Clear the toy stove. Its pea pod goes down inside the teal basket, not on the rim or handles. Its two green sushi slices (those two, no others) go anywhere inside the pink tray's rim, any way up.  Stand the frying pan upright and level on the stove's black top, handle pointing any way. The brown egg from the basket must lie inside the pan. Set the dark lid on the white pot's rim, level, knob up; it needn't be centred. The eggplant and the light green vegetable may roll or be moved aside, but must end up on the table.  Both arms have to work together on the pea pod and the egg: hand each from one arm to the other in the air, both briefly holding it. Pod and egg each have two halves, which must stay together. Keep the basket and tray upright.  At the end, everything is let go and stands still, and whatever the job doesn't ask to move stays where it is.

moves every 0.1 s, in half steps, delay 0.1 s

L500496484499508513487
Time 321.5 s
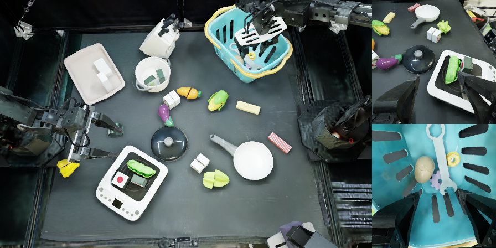C569 R551678381496599510593500538061 L455670303588546488490492401061

L497490466501516527487
L502484452507526542493
L505482443511530549500
L505492441521532561500
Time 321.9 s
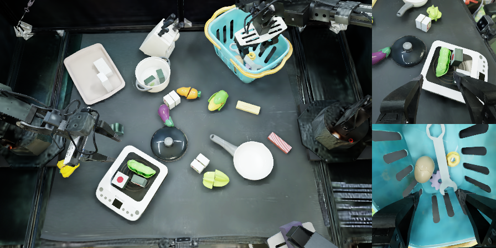C569 R551678381496599510593500538061 L453671296572566479480491402049

L502500439526534567500
L499510442534536574500
L500512446539534576500
L502514452540530572500
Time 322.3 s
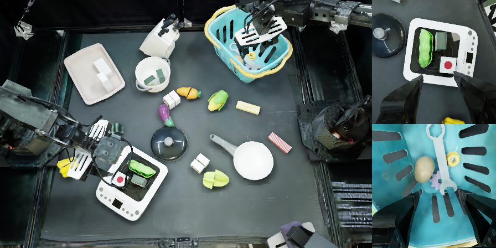C569 R551678381496599510593500538061 L452675287529594484465495407049

L501512458542528565500
L505502472527516538500
L506492484512508513500
L510486491
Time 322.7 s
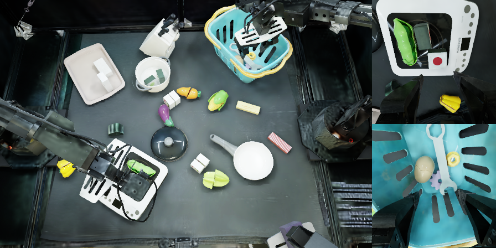C569 R551678381496599510593500538061 L451679282498600500455499411049

L511484493
L511484493
L511484493
L507486494
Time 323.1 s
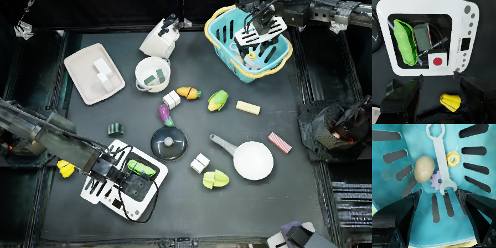C569 R551678381496599510593500538061 L451678282498600501455500411049

L505490495
L501492496
L501494498
hold
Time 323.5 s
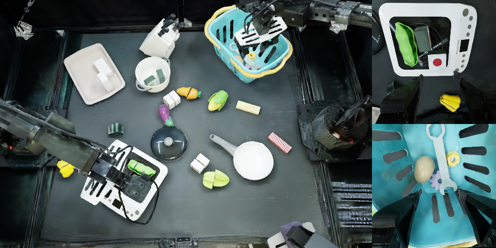C569 R551678381496599510593500538061 L452677281499600500454500411049

hold
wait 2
L500514500
L502526499500502500500
L500546500
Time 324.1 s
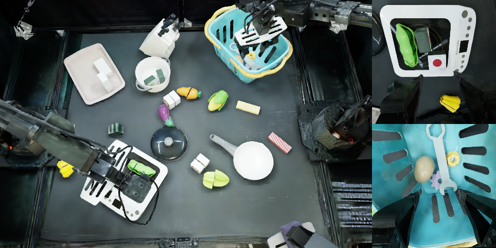C569 R551678381496599510593500538061 L453677281502600499454500411049

L493562504
L491564505502502506500
L489562505502502506500
L488552508502502506500
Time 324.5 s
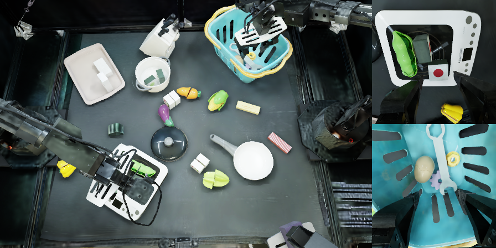C569 R551678381496599510593500538061 L454685280502600499454500411049

L488544508
L488532508
L487522506502502506500
L486518508502502506500
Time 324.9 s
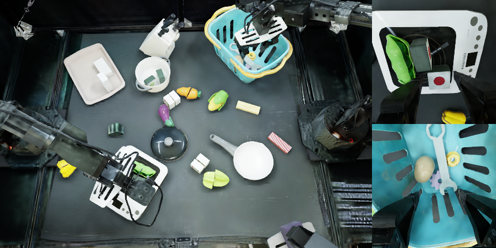C569 R551678381496599510593500538061 L454688280502600499454500411049

L488516508
L488516508
L486516508
L491512506
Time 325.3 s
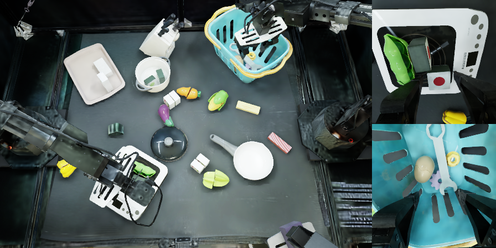C569 R551678381496599510593500538061 L453690281501600500453500412049

L495506503
L497504503
hold
hold
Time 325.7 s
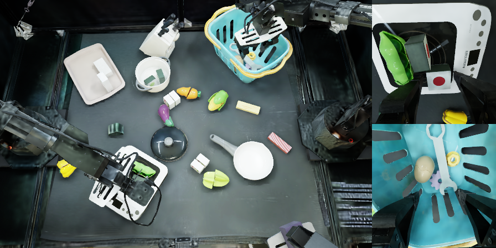C569 R551678381496599510593500538061 L452690281500600500453500412049

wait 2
L501500502500500500460
L501498502500500500460
L501498502500500500464
L500500500500500500464
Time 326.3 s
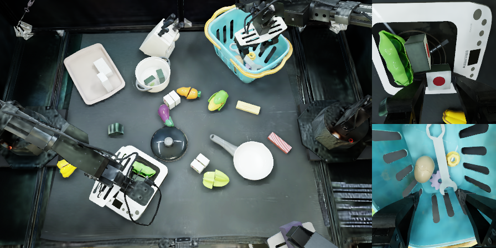C569 R551678381496599510593500538061 L452690281500600500453500412036

L500500500500500500464
L502482499
L500466500
L500440506499498498490
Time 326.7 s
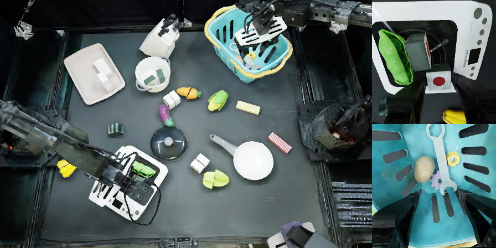C569 R551678381496599510593500538061 L451690282498600501453499412036

L503418510499496496490
L493406535498486494490
L481404559498476494490
L465428592498468494490
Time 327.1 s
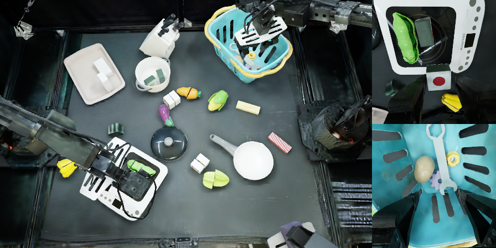C569 R551678381496599510593500538061 L449676287499600500458499409036

L448458615499464496490
L437484629500464500490
L434494632500464500490
L434498632502466499490
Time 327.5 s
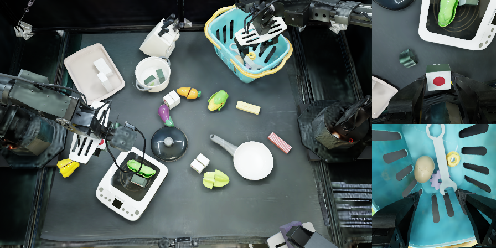C569 R551678381496599510593500538061 L439671309500600499479499402036

L434500630502464499490
L432500630501464502490
L432502630501464502490
L432502630501464502490
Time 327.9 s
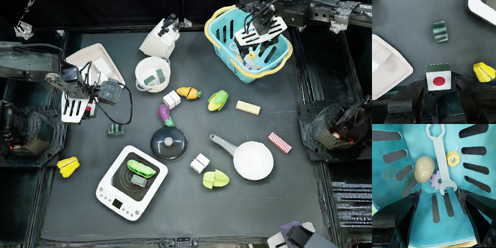C569 R551678381496599510593500538061 L427670332501600500500500400036

L434502630501464502490
L433502628499464502490
L435500629500464500490
L441498634501464498490
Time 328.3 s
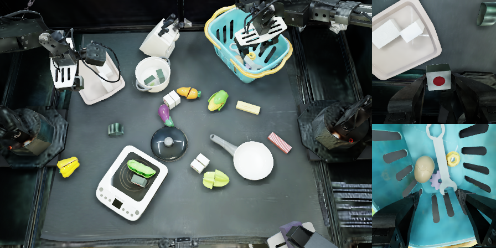C569 R551678381496599510593500538061 L414671355499600499522499402036

L444502637502464499490
L449532628502466499490
L455560616504466499490
L470584581504470499490
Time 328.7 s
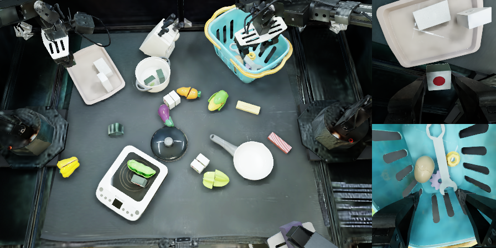C569 R551678381496599510593500538061 L404677376499600498543499410036

L485594554504472499490
L499588525502482499490
L500582506500490500490
L498562501
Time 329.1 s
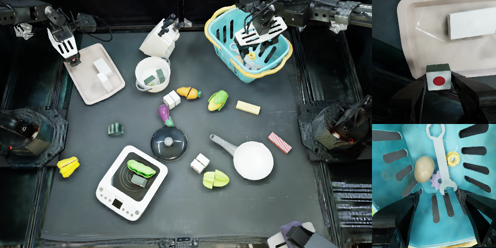C569 R551678381496599510593500538061 L402692382500600500553500415036

L500546500
L500526500
L499514498
L499506498
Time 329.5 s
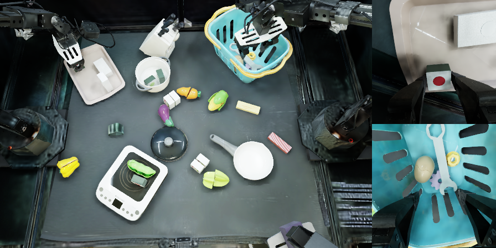C569 R551678381496599510593500538061 L402698383500600500554500416036

hold
hold
hold
hold
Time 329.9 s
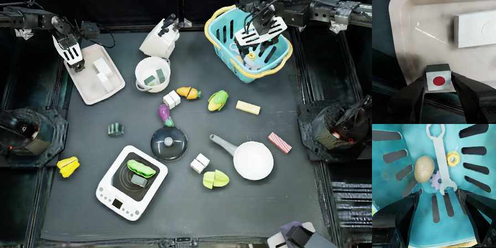C569 R551678381496599510593500538061 L402698382500600500554500416036

hold
hold
L500500500500500500514
L500498500500500500512
L499500498500500500510
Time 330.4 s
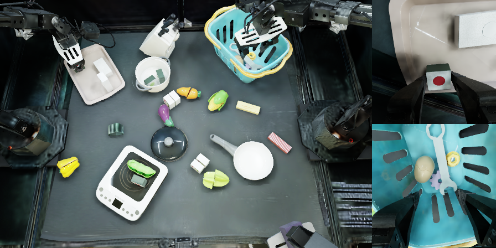C569 R551678381496599510593500538061 L402698382500600500555500416047

hold
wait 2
L500480500
L500462500
L502432501500496500500
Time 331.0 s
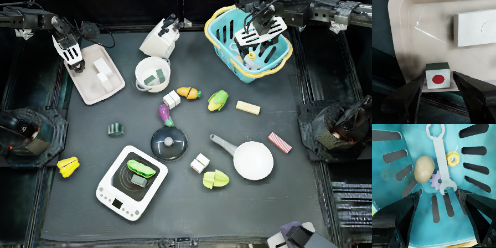C569 R551678381496599510593500538061 L401696381500600499555499416047

L504412507502492499500
L517390493504488499500
L527378478506486498500
L553396442506486498500
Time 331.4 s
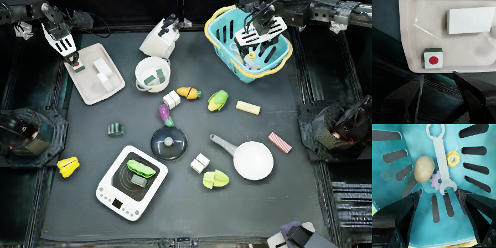C569 R551678381496599510593500538061 L402680378499600498562499421047

L570422413504486499500
L580454391503486497500
L581482379500488500500
L580496373500486500500
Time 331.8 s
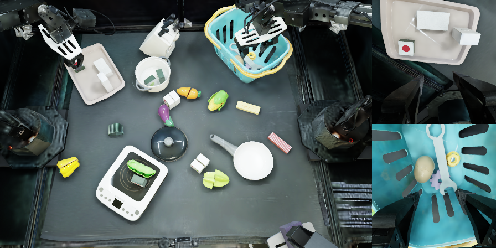C569 R551678381496599510593500538061 L415671361500600500571500430047

L577500371500488500500
L577500371500488500500
L578500373500486500500
L578500373498486501500
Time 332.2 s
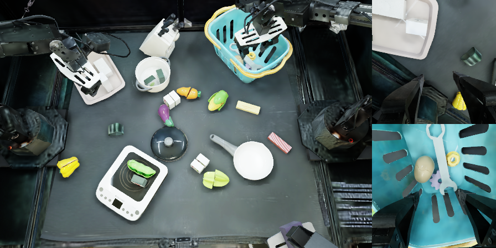C569 R551678381496599510593500538061 L429671338500600500579500439047

L580500375500486500500
L586496375502486499500
L588494375501488498500
L590492374501488498500
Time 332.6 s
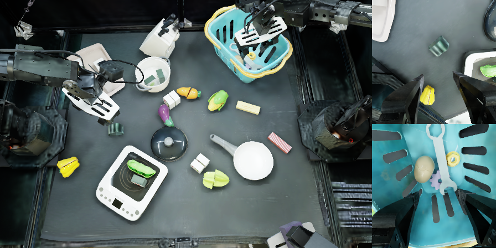C569 R551678381496599510593500538061 L442671316499600499586501449047

L590494374499486498500
L587494377499486498500
L583494384501486496500
L570496398501490496500
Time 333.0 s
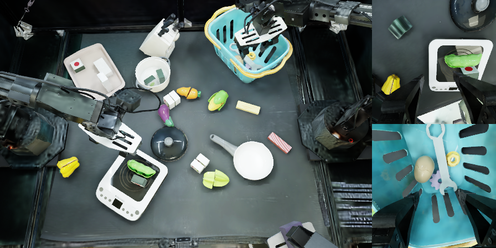C569 R551678381496599510593500538061 L456672295499600499591501459047

L561498413499492498500
L549502435
L536506451499498498500
L525502470
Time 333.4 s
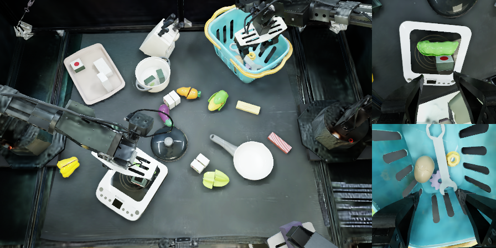C569 R551678381496599510593500538061 L464674283498600499593502463047

L516496483
L512490491
L510490491
L511490493
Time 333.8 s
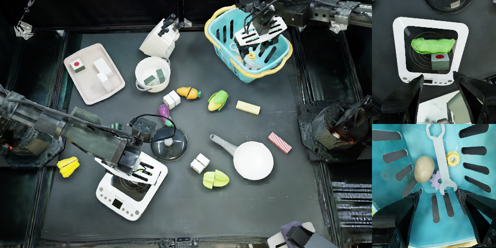C569 R551678381496599510593500538061 L465674282498600499593502463047

L511490493
L507492494
L503496497
hold
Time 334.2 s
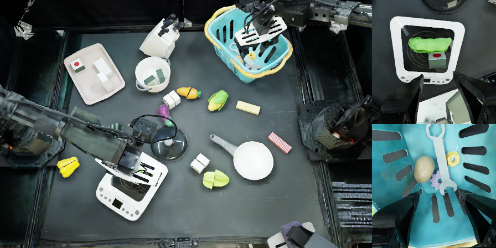C569 R551678381496599510593500538061 L466673281499600499593500463047

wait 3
L500514500
L498528499
L495546497
L490560501
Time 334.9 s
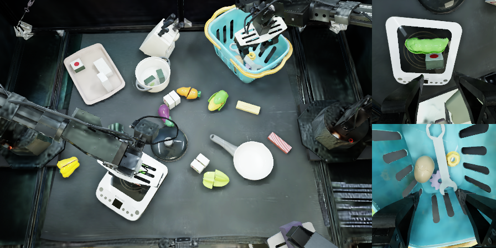C569 R551678381496599510593500538061 L467676280501600498593499463047

L488562503
L488556503
L487546506
L487540506
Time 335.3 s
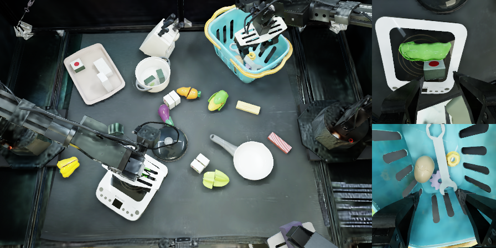C569 R551678381496599510593500538061 L467684280501600498593498463047

L489528505
L487516506
L489510505
L486510504
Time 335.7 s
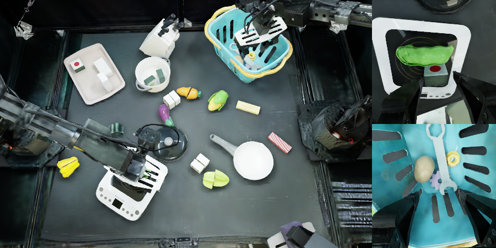C569 R551678381496599510593500538061 L467686280501600498593498463047

L487508506
L487508506
L491506505
L494504502
hold
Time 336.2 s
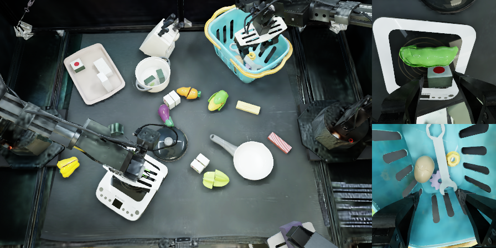C569 R551678381496599510593500538061 L466688280500600499593500463047

hold
hold
L500500500500500500460
L499500498500500500460
L500500500500500500464
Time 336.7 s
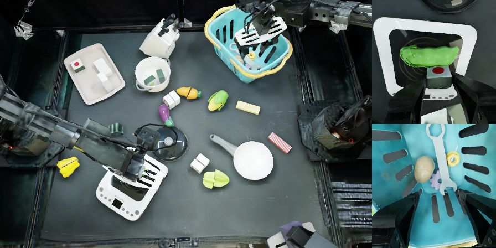C569 R551678381496599510593500538061 L465688280499600499593500463036

L500498500500500500464
L500500500500500500464
L498484501
L499466502
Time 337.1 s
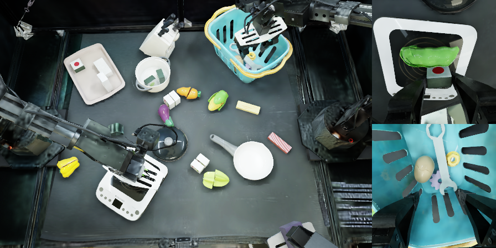C569 R551678381496599510593500538061 L465688280499600499593501463036

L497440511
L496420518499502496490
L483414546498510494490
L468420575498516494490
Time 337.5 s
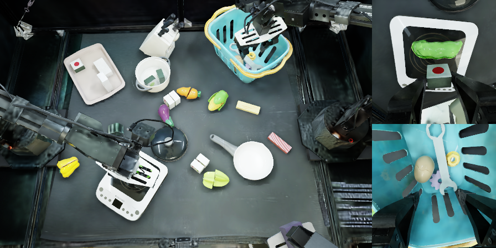C569 R551678381496599510593500538061 L462677283498600499591501459035

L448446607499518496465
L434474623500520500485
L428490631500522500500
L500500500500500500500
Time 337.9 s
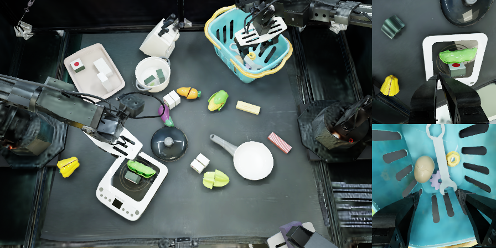C569 R551678381496599510593500538061 L451670302500600499585499447000

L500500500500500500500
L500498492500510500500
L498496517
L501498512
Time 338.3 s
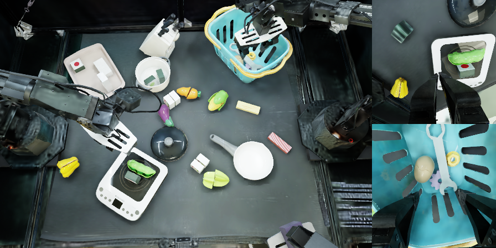C569 R551678381496599510593500538061 L451670301500600499585500447000

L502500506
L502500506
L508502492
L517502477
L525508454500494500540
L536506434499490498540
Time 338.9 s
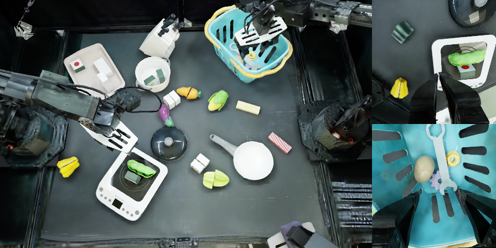C569 R551678381496599510593500538061 L452672299499600499586501448011

L540506427499486498537
L540504427499482498517
L535502439499486496506
L532502448499494496500
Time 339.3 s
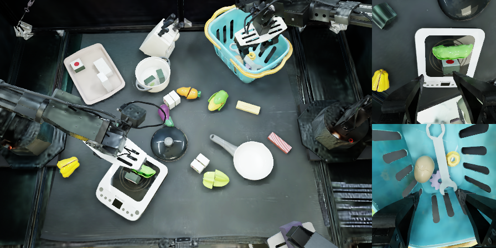C569 R551678381496599510593500538061 L457673288499600499590501457047

L522500467
L514498482
L512496491
L510496491
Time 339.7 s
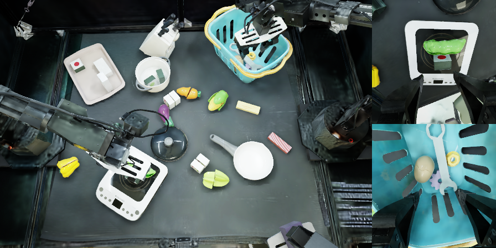C569 R551678381496599510593500538061 L459674285499600499591501458048

L510496491
L511494493
L507496494
L503498495
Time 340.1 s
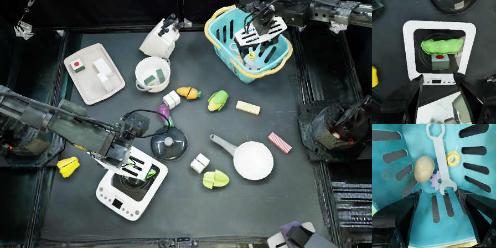C569 R551678381496599510593500538061 L460673284500600499591500458048

hold
hold
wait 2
L502514499
L504528501
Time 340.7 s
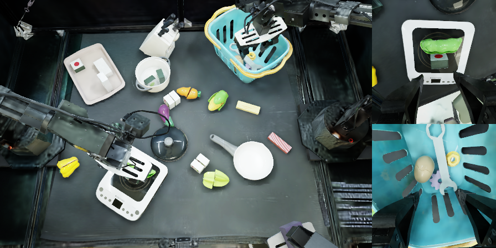C569 R551678381496599510593500538061 L461673284500600499591499458048

L502546499
L495558503
L491560506
L489556505
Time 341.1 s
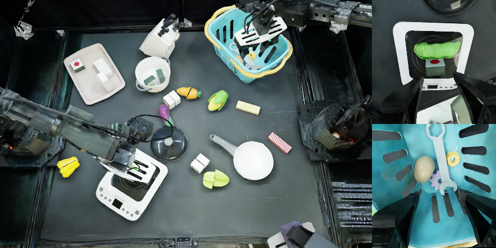C569 R551678381496599510593500538061 L462681283502600498591498458048

L489546505
L489538505
L487524506
L489516505
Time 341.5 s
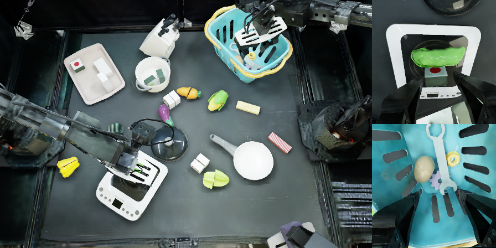C569 R551678381496599510593500538061 L463686283502600498591498458048

L488510508
L487510506
L489508505
L489508505
L491508505
